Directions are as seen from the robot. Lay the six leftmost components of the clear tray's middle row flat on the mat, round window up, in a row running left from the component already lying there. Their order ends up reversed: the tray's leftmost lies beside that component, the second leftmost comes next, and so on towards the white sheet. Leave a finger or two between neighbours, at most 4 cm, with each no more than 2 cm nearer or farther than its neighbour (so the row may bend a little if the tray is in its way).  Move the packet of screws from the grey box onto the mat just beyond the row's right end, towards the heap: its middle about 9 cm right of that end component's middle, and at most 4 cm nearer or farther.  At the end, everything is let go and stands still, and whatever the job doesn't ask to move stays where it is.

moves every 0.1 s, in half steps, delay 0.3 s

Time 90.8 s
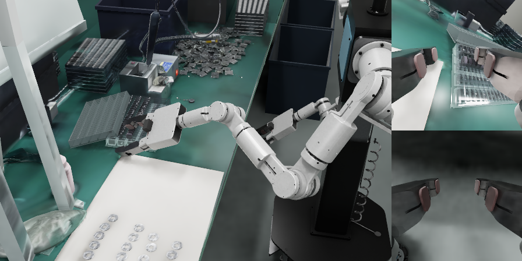C536 R576900771427567515519499598101e710772724 L433782623423552536518465592102e571754526 E500528

L509486494
L508490498
L504494499
hold
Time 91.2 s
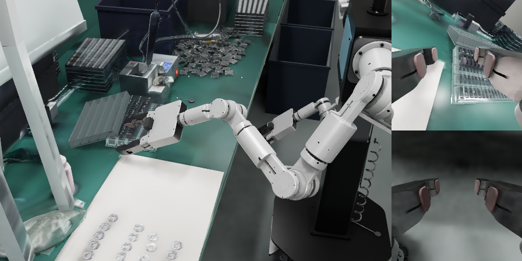C536 R576900771427567515519499598101e710772724 L435778621423552536519465592102e571753525 E500528

hold
hold
L498504502
L494508503
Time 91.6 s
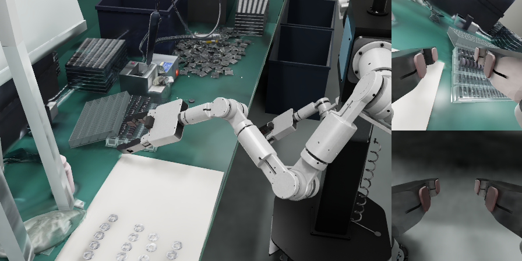C536 R576900771427567515519499598101e710772724 L435778621423552536519465592102e571753525 E500528

L494508503
L494506503
L496504503
L498506500
L498506500
L498506500
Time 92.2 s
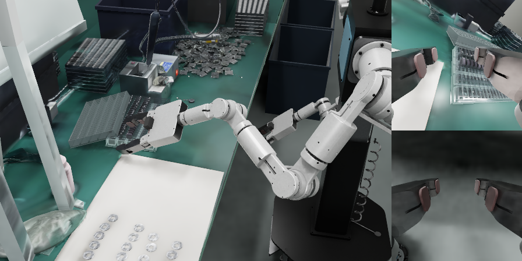C536 R576900771427567515519499598101e710772724 L434779622423552536519464592102e571753525 E500528

L498506502
L498506500
L500504500
L500502500
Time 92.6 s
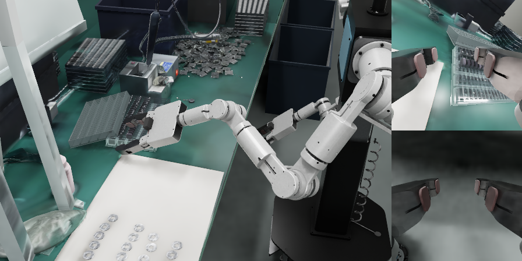C536 R576900771427567515519499598101e710772724 L434780622423552536519465592102e571754526 E500528

L498504500
L498504500
L500506500
L500504500
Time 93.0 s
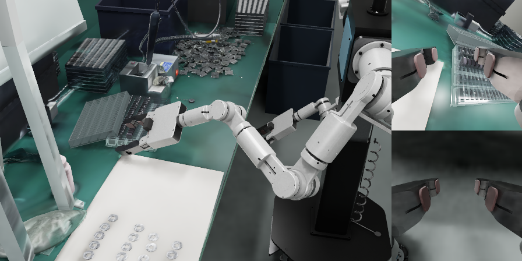C536 R576900771427567515519499598101e710772724 L434781623423552536519465592102e571754526 E500528

L500504500
L498504500
L496504501e495492495
Le495492493
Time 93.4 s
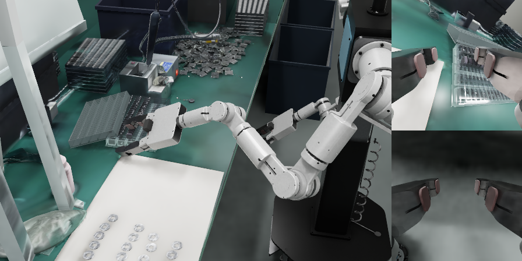C536 R576900771427567515519499598101e710772724 L434782623423552536519465592102e572754526 E500528

hold
hold
hold
hold
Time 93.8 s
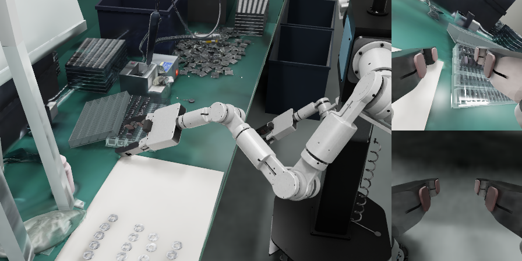C536 R576900771427567515519499598101e710772724 L433782623422552536519464591102e571754525 E500528

L498500500
L496502501
hold
hold
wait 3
